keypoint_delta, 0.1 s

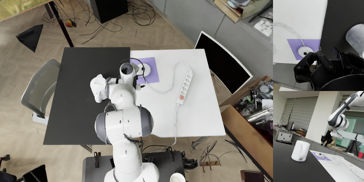R -65 1166 674, -3 95 32, -99 0 -11, 48. Camera 1359, 0 89 45, 100 0 0

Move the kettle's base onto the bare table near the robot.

R524516540499501503490499498
